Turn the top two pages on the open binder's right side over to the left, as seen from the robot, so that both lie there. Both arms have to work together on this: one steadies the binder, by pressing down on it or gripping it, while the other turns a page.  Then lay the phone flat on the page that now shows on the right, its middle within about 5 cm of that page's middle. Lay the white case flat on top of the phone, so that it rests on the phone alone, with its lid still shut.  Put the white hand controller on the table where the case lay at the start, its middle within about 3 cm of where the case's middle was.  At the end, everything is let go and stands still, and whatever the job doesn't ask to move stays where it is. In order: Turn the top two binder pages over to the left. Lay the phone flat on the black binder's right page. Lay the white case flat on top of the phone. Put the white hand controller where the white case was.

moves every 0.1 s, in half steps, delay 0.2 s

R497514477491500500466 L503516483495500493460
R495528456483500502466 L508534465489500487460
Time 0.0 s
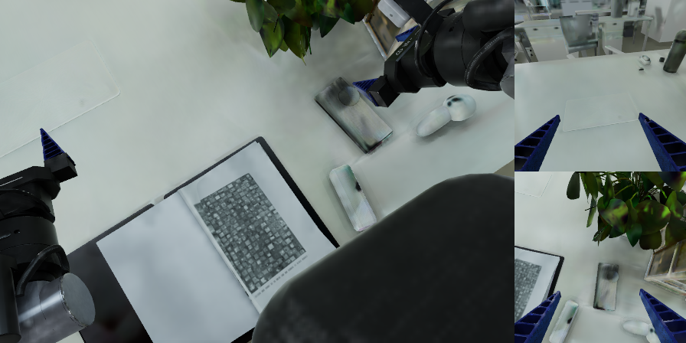C574 R545660337457580542567498574104e626622280 L408663306462525589592500539104e467660189

R489548425471500502479 L510558437480498478460
R488566402462502502500 L512572420475498470460e465486435
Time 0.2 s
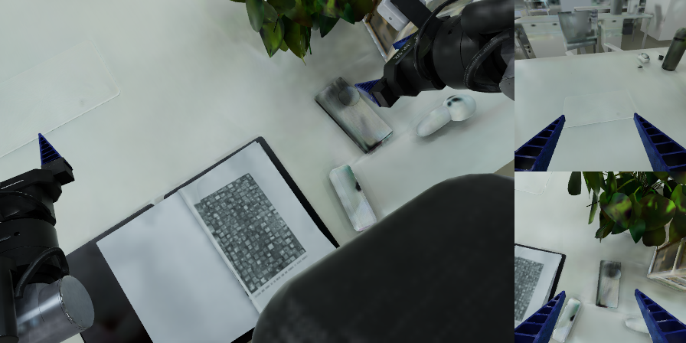C574 R545662334457582538567501574083e626623279 L409665304463529588592498539081e467660188

R487570392460500503500 L512576413474498469460e453480428
R489570393460500503500 L515578415471500470460
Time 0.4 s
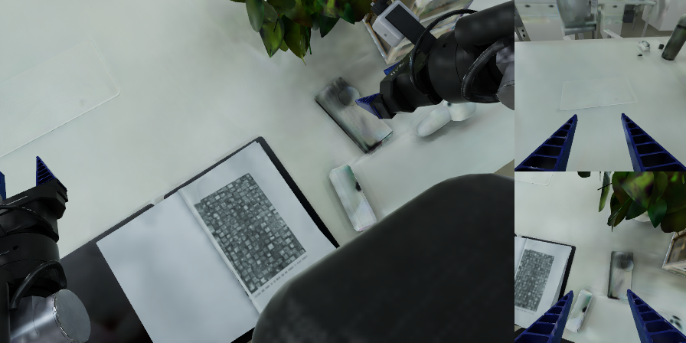C574 R544668326456585529568510573071e626624278 L410672297466539586591492540051e466659183

R489570393460500503500 L519580417472498468473
R490570391458502502500 L514578414473498471491
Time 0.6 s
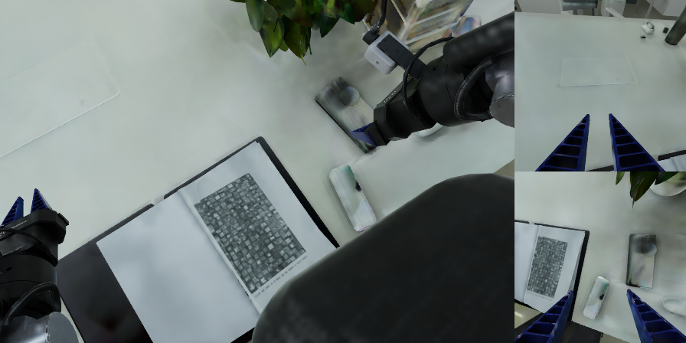C574 R542674315455588517567521571071e625627275 L412680288471551581590486541019e462657176

R489570393458502502500 L515580412472498468500
R489570393458502502500 L511580410472496468500
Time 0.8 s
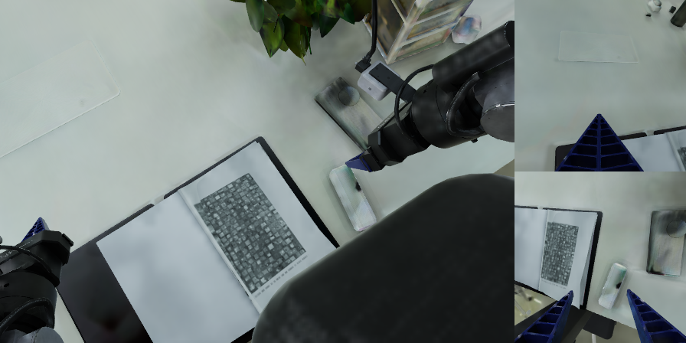C574 R541682304454589504567532567071e625630272 L414688279477562575588480543000e460656172

R488570390458502502500 L512578413472498468500
R488568390459500504500 L513580411472498468500
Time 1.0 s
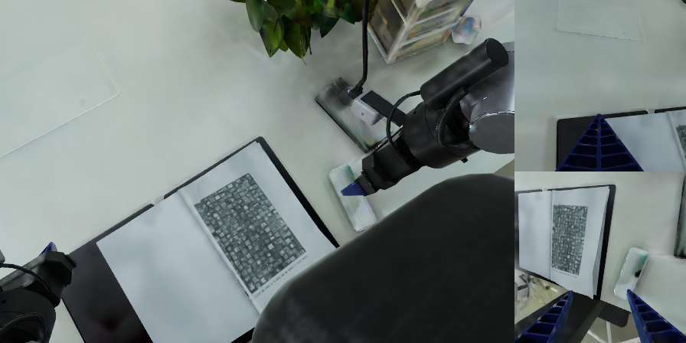C574 R540688294454588491567542561071e624633269 L416696271485571568585474546000e458654169

R491554413467500502500 L508564429479498477500
R495542435475502500500 L507548447483498481500
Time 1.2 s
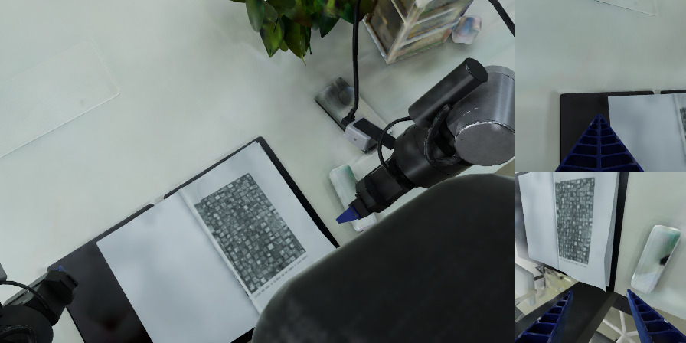C574 R538695283452585478567551554071e623636265 L418704262493579561581469549000e456653167

R497522469488502500500 L503524474491498491500
R500508488 L499506493
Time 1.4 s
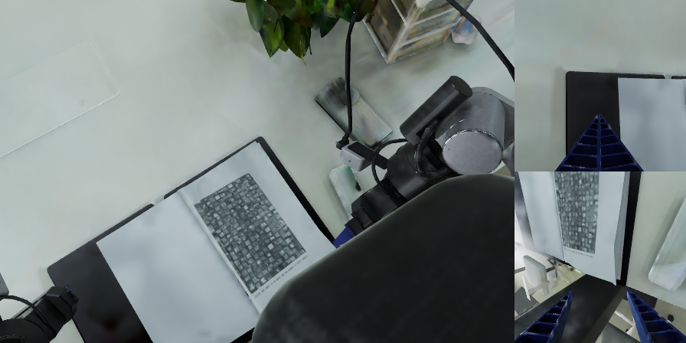C574 R537700274452582469567557548071e621638262 L419710255500584555578466552000e455652166

hold
hold
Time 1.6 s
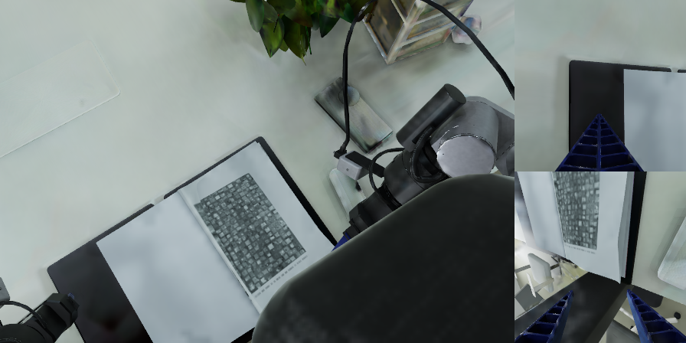C574 R537702272452581467567558546071e621639261 L419712253501585553577466554000e454652166

hold
hold
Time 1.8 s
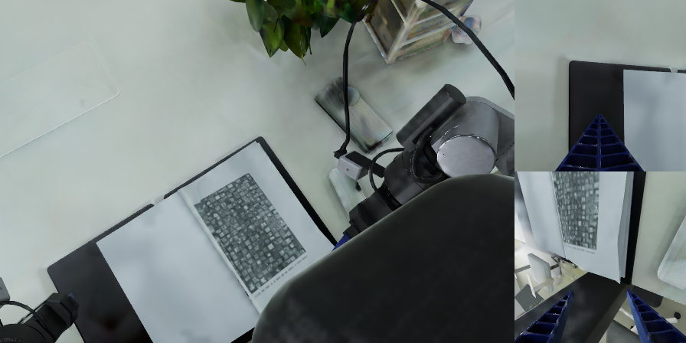C574 R537702272452581467567558546071e621639261 L419712253501585553577466553000e455652166

R497512496497500501500 L497520501
R496522495 L497542501
R490536492498500503500 L502552501498502499500
R487546490497500505500 L501550503
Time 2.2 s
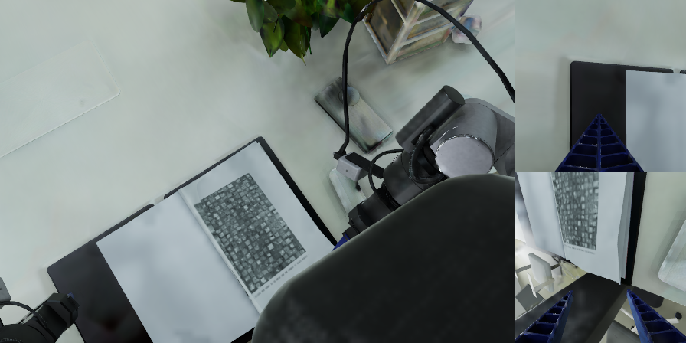C574 R537704271452581466567559546071e620640261 L418715253501585553577466554000e455652166

R492542489 L499534502
R495532493 L503518499
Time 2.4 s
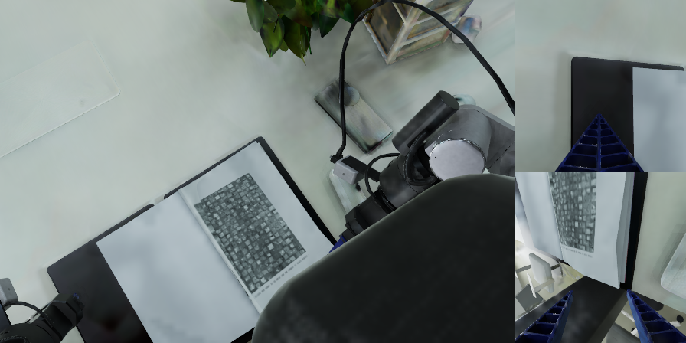C574 R536708271450580466566560545071e619641260 L418720253501585553577466553000e456653167

R494514499 L503510499
R497504501 L504512497
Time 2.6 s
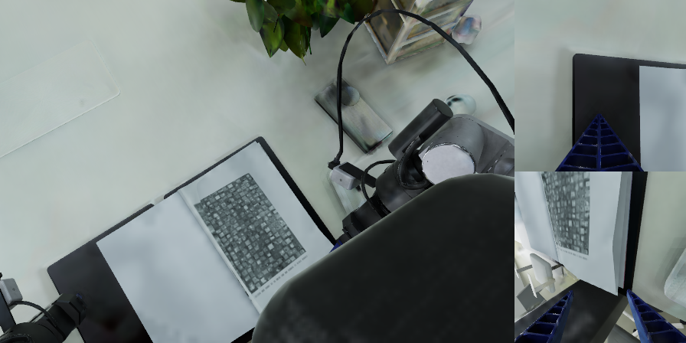C574 R535712270450579465566561544071e618642258 L418723253501585552577466554000e456653168

L504508497
L505506496
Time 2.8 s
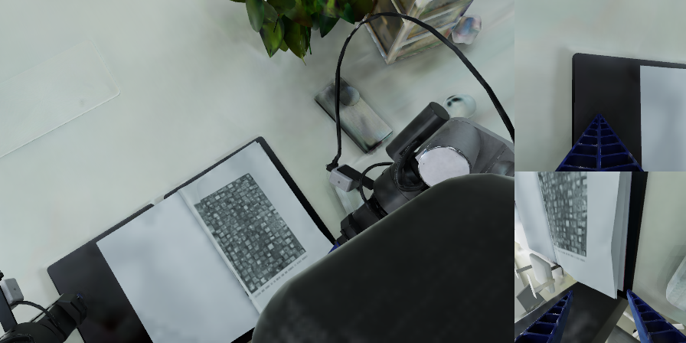C574 R535713269450579465566561544071e618643258 L418724253501585553577466553000e456653168

L505506496
L505506496
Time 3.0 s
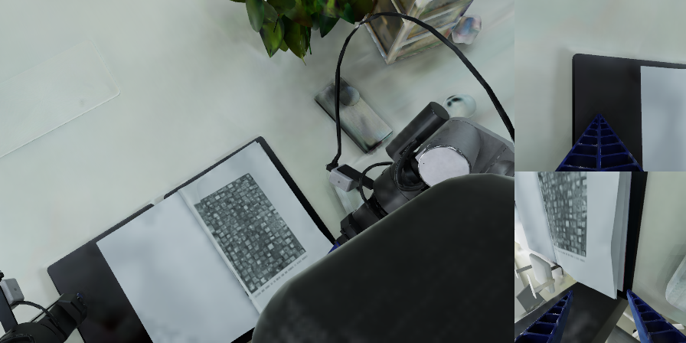C574 R535713269450579465566561544071e618643258 L418724253501585553577466553000e456653168

L505506496
L505506496
L505506496
L505506496
L505506496
L505506496
L505506496
L505506496
L505506496
R485500490 L505506496
R473500478 L505506496
R473488478 L505506496
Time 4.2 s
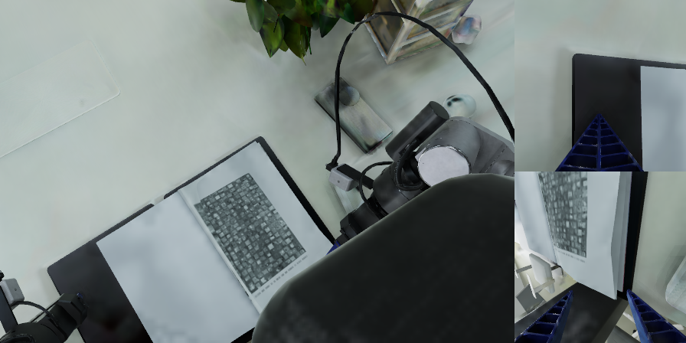C574 R534713269450579465566561544071e617643258 L418724253501585553577466553000e456653168

R483480489 L505506496
R484464491 L505506496
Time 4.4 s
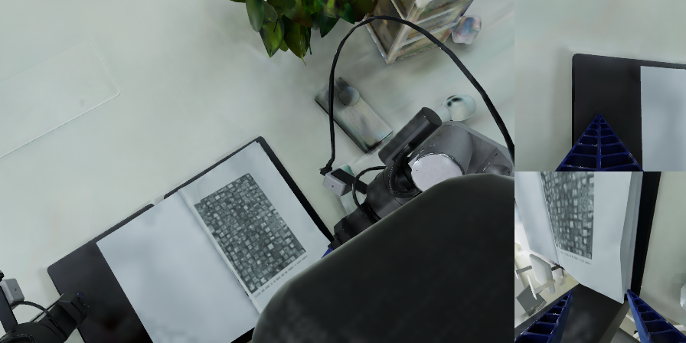C574 R532713267450579465566561544071e616644258 L418724253501585553577466553000e456653168

R482452488 L505506496
R465442485504500497500 L505506496
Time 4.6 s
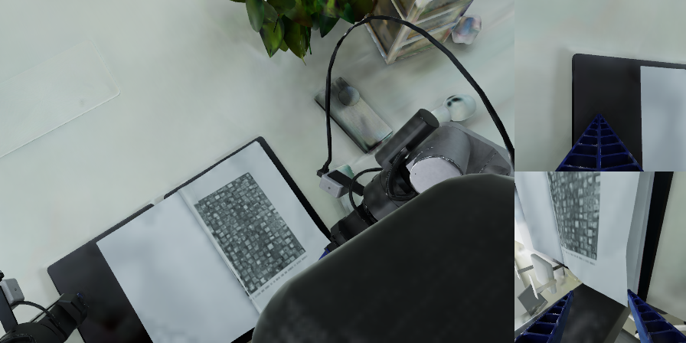C574 R530710266450579465566561544071e616644258 L418724253501585553577466553000e456653168

R452440483509500491500 L505506496
R433430476510498490500 L505506496
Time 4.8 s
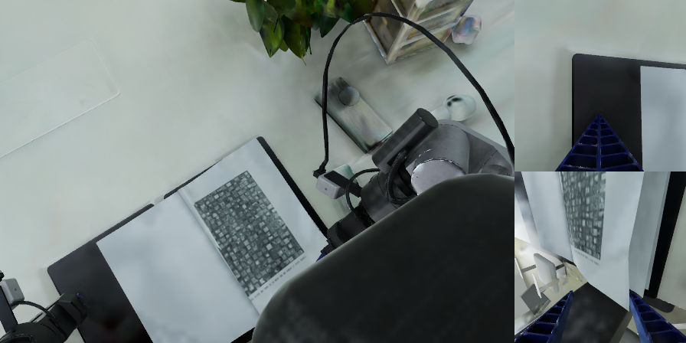C574 R528705264450580465567561544071e615645259 L418724253501585553577466553000e456653168

R426426477511496488500 L505506496
R415436476513496489500 L505506496
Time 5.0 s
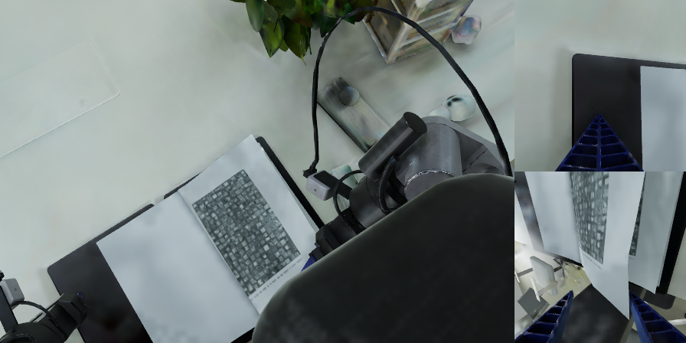C574 R523699263454583468570556544071e610647262 L418724253501585553577466553000e456653168

R411448471513496489500e373512589 L503506495
R409464466512496486500e358496586 L503506495
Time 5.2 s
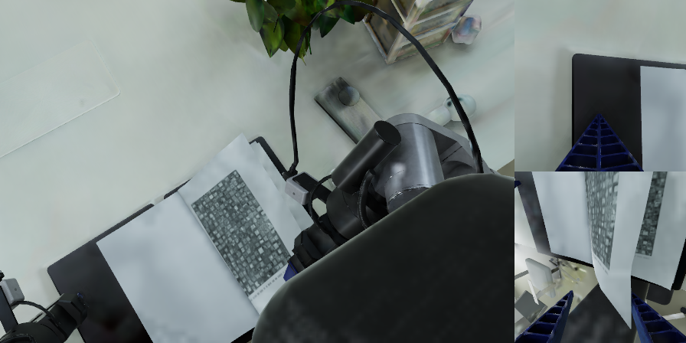C574 R515693260459586471573550547071e600651269 L418724253501585553577466553000e456653168

R412478469517494482500 L505506496
R409492461515496481500 L505506496
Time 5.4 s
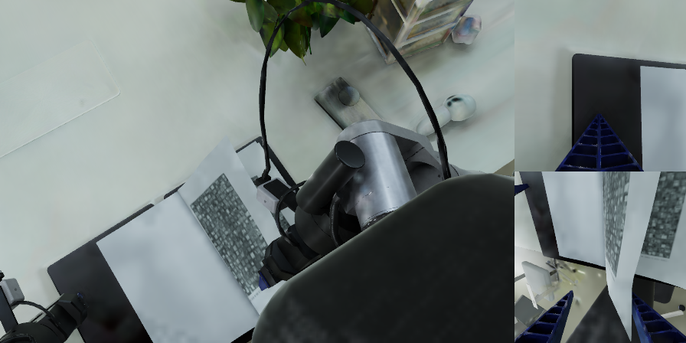C574 R505688257463589475575545548071e586652276 L418724253501585553577466553000e456653168

R408502460513498480500e349464524 L503506495
R426526464505498491500e414470519 L503506495
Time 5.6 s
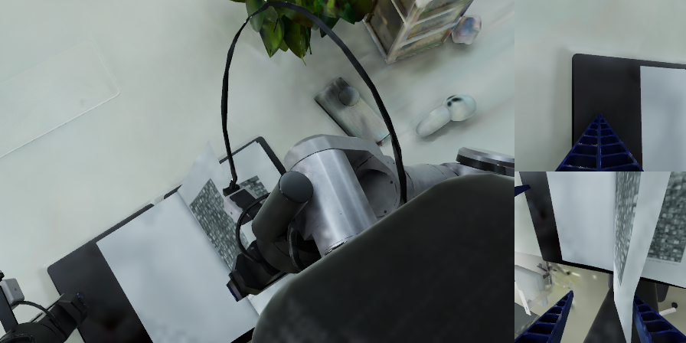C574 R496686254469593479577537551071e570651281 L418724253501585553577466553000e456653168

R441546467499498506500 L505506496
R449554465495500509500 L505506496
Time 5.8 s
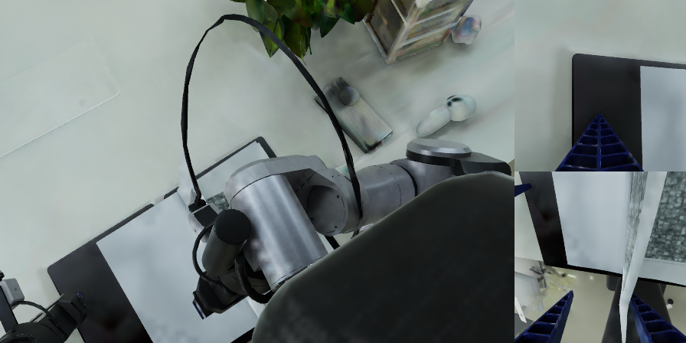C574 R487687249474595482579532553071e557648283 L418724253501585553577466553000e456653168

R445550455493500508500e481496494 L503506495
R451544461495500504500e472488505 L503506495
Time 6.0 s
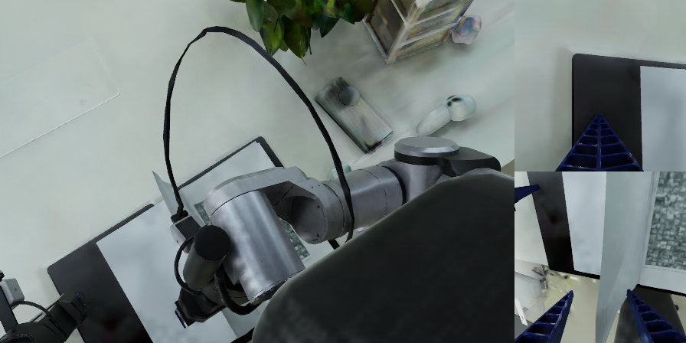C574 R480691246471594481577535553071e554648283 L418724253501585553577466553000e456653168

R458540472499500502500 L503506495
R478500486495500504500 L503506495
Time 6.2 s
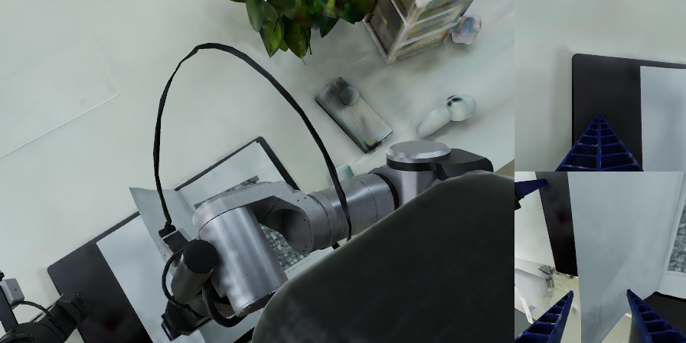C574 R474696241468592479576538552071e552648281 L418724253501585553577466553000e456653168

R501464498494500506500 L503506495
R552468529e552486550 L503506495
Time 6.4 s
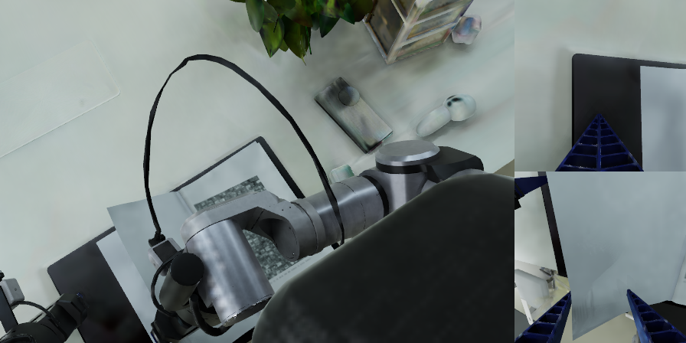C574 R471699238467592478576540552071e550647281 L418724253501585553577466553000e456653168

R601490549e597488561 L503506495
R624504562504500497500 L503506495
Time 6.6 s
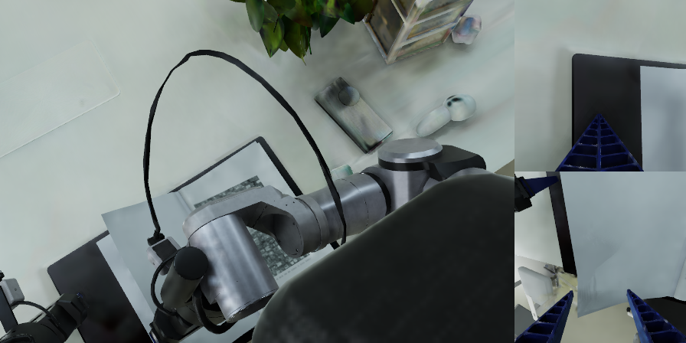C574 R473695239465591476575542551071e553646284 L418724253501585553577466553000e456653168

R620502551 L503506495
R620510548497500505500 L503506495
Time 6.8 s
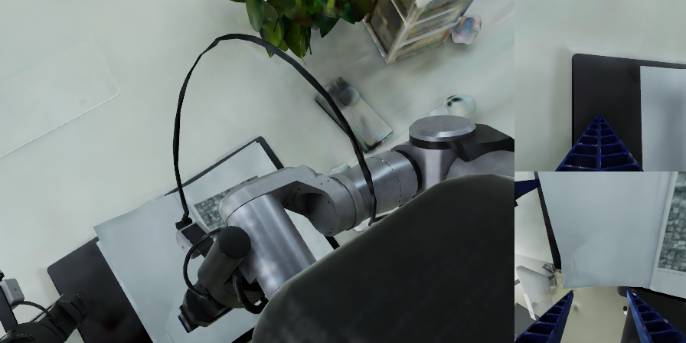C574 R484695245465591477575542551071e563645290 L418724253501585553577466553000e456653168

R621520546492500510500 L503506495
R625532542489502512500 L503506495
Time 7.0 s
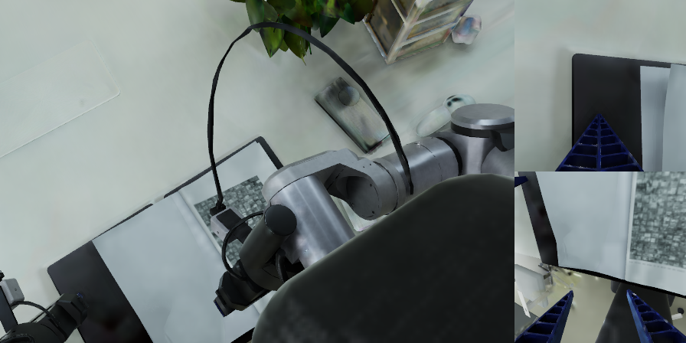C574 R496695251465591476575542551071e578643293 L418724253501585553577466553000e456653168

R624536541489502517500e678422459 L503506495
R627540539487504516500e652406454 L503506495
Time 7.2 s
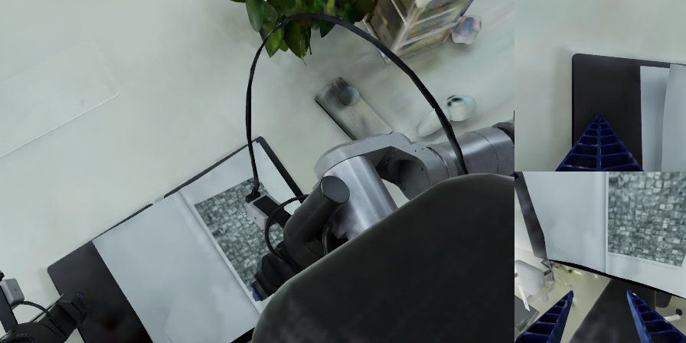C574 R508698255461588473572547551071e596638292 L418724253501585553577466553000e456653168

R625544542488506514500 L503506495
R591560534492504507500 L503506495
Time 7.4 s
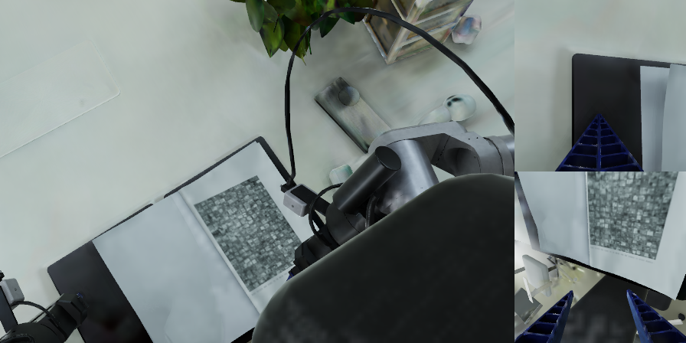C574 R520701259455583469568555549071e613629289 L418724253501585553577466553000e456653168

R555574521495504502500 L503506495
R520560504 L503506495
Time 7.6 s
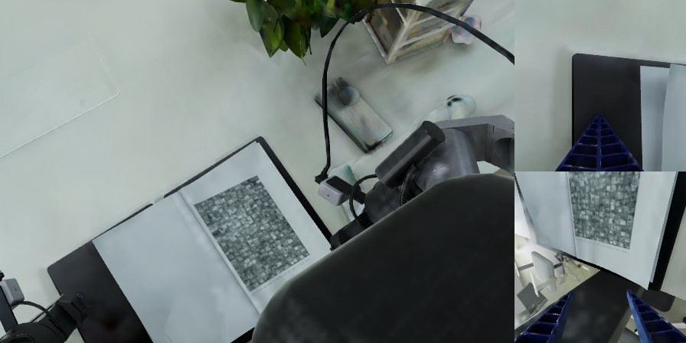C574 R531705263450579466565561546071e623621286 L418724253501585553577466553000e456653168

R511548497 L503506495
R500522496 L503506495
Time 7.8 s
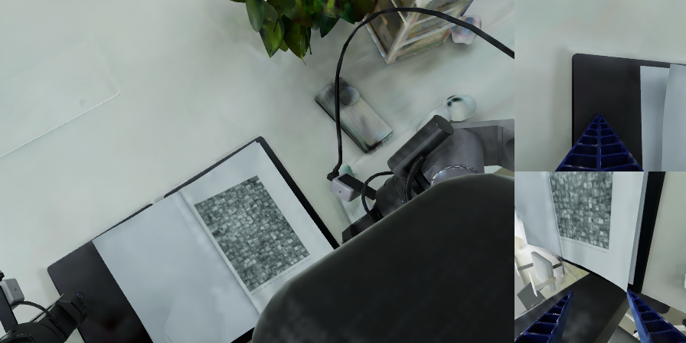C574 R535712265449578465564562545071e624621284 L418724253501585553577466553000e456653168

R501508498 L503506495
R500500500 L503506495
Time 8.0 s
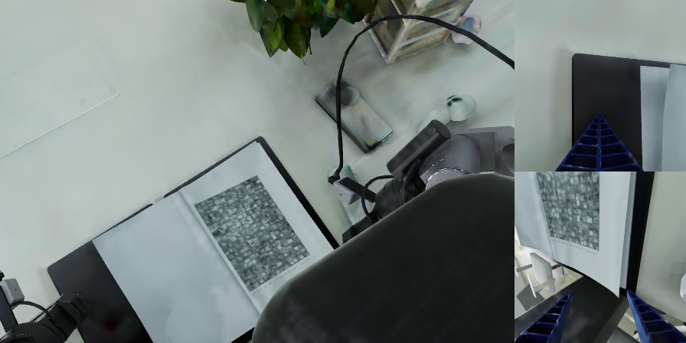C574 R536716264449578465565562544071e623623283 L418724253501585553577466553000e456653168

L503506495
L503506495
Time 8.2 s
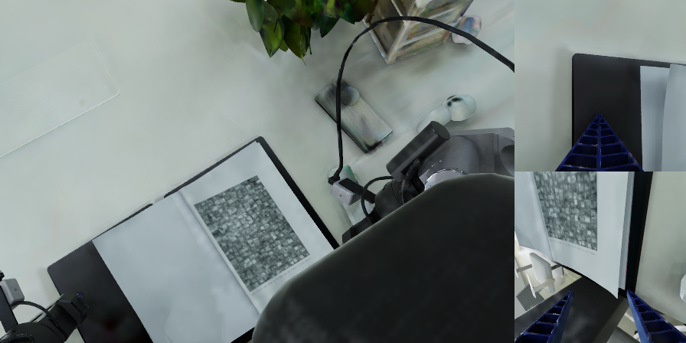C574 R536717264449578465565562544071e623624283 L418724253501585553577466553000e456653168

L503506495
L503506495
L503506495
L503506495
L503506495
L503506495
L503506495
L503506495
R490500492 L503506495
R480502487 L503506495
R479490484 L503506495
R485480490 L503506495
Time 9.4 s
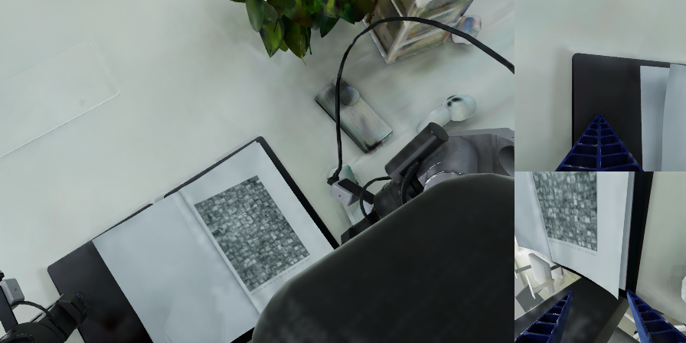C574 R535717264449579465565561544071e623624283 L418724253501585553577466553000e456653168

R485464490 L503506495
R481452489 L503506495
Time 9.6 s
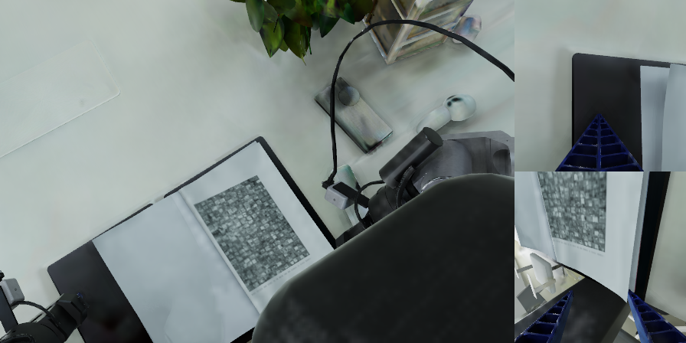C574 R533716262449579465565562544071e622625283 L418724253501585553577466553000e456653168

R466428488505500496500 L503506495
R452410487509498491500 L503506495
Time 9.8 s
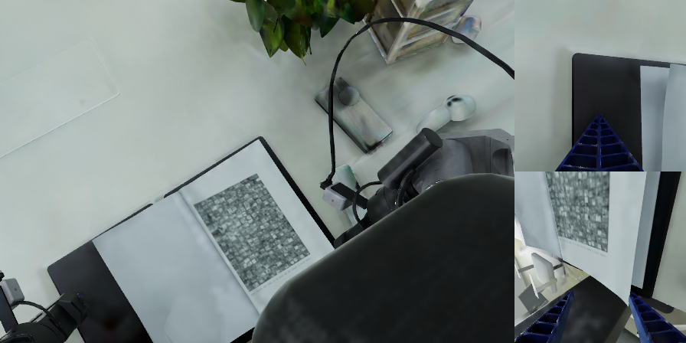C574 R531712261449579465566562543071e622624284 L418724253501585553577466553000e456653168

R429408488511496492500 L503506495
R418420487510498490500 L503506495
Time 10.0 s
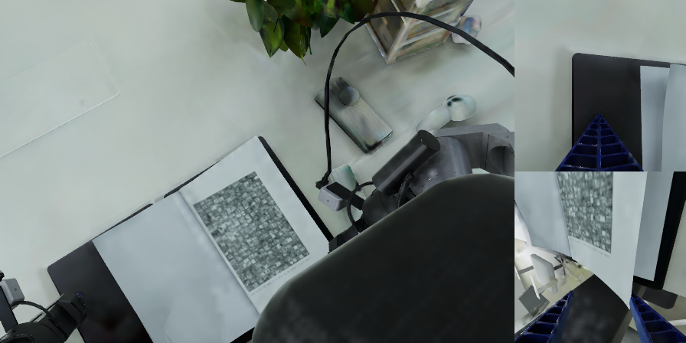C574 R528704260452581467569558544071e621624286 L418724253501585553577466553000e456653168

R409434483511498488500 L503506495
R404446479513496489500 L503506495
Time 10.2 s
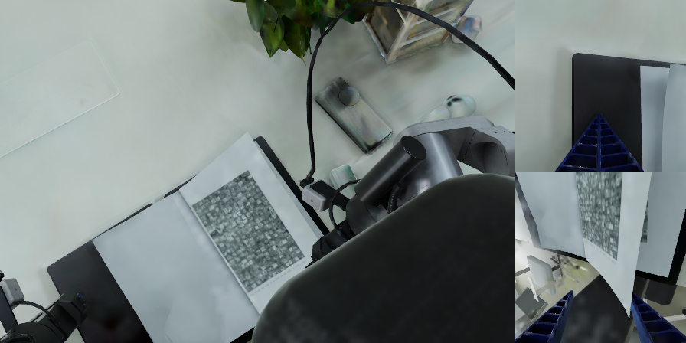C574 R521696259456585469571553546071e613628290 L418724253501585553577466553000e456653168

R402464475514496487500e322552524 L503506495
R401478477514496483500e313526515 L503506495
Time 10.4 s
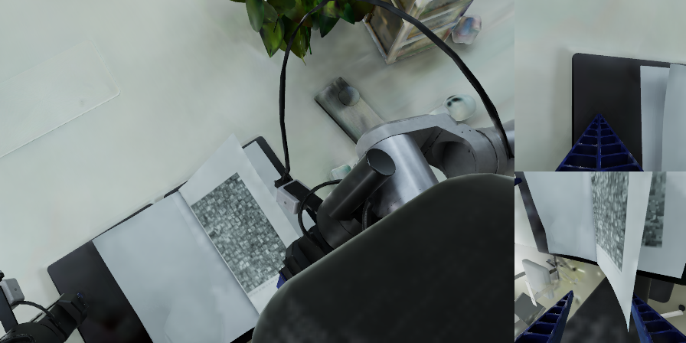C574 R512690257461588473574547548071e599635294 L418724253501585553577466553000e456653168

R402492471512498482500 L503506495
R402502471515498481500 L503506495
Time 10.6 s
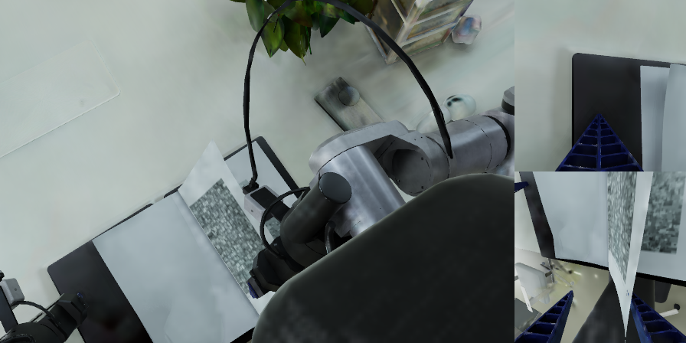C574 R502687254466591477576541550071e581639296 L418724253501585553577466553000e456653168

R423526466510498487500 L503506495
R437542465e430480491 L503506495
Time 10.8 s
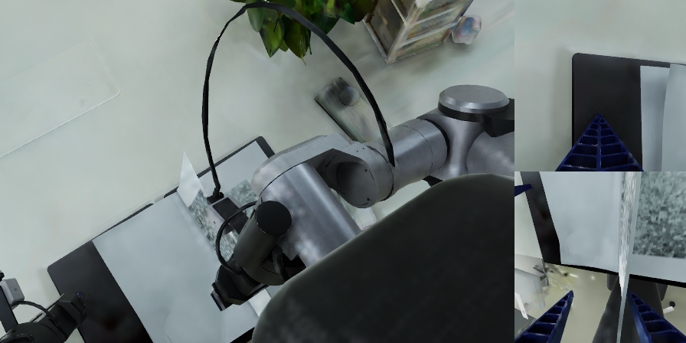C574 R492686251472594481578533552071e563639296 L418724253501585553577466553000e456653168

R448552462498500499500e454484493 L503506495
R441548462498500503500 L503506495
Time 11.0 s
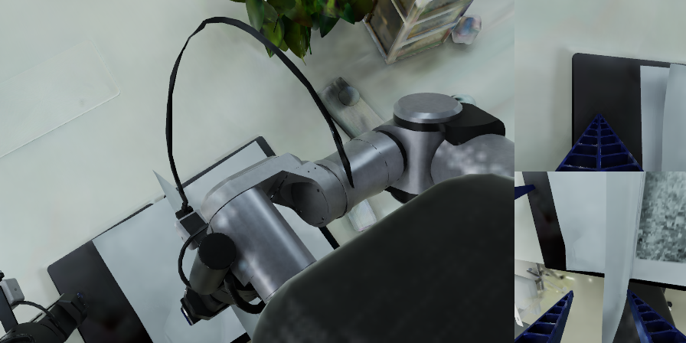C574 R484689248475595484579530554071e552638294 L418724253501585553577466553000e456653168

R449544465 L503506495
R457538467496500503500 L503506495
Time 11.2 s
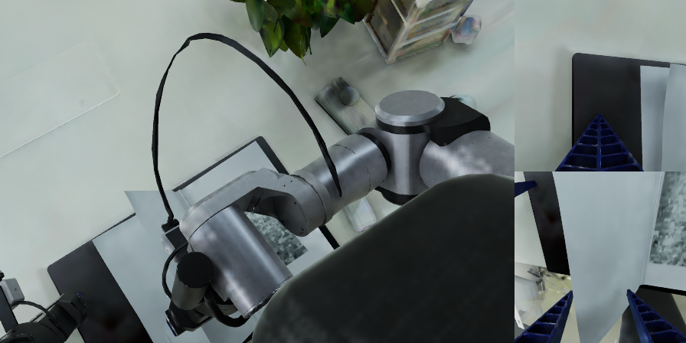C574 R478693244474595483579531553071e547637292 L418724253501585553577466553000e456653168

R479500484495500504500 L503506495
R501466498494500506500e505482524 L503506495
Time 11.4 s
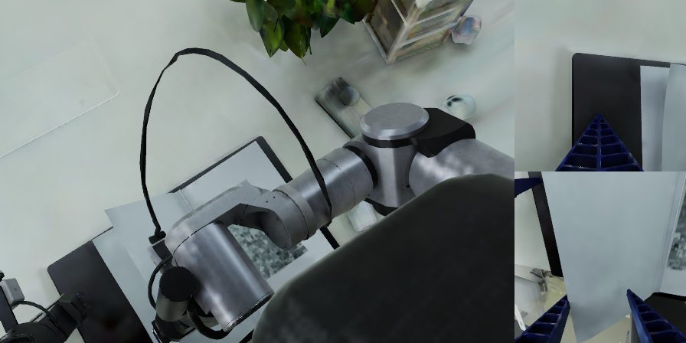C574 R472697240473595482578532553071e544638289 L418724253501585553577466553000e456653168

R545468546504502505500e543478551 L503506495
R586486589516502500500 L503506495
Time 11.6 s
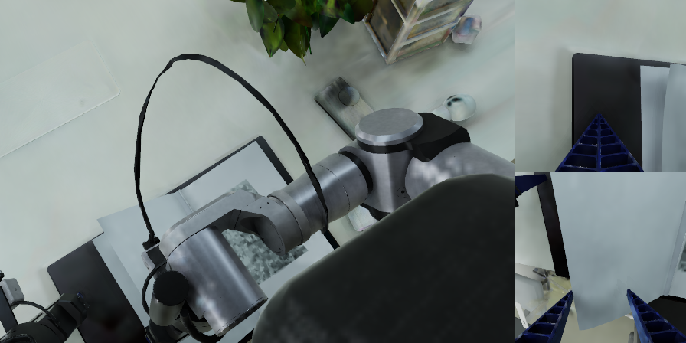C574 R471697239472594480578534552071e544638289 L418724253501585553577466553000e456653168

R607496600518502496500 L503506495
R605492595517502498500 L503506495
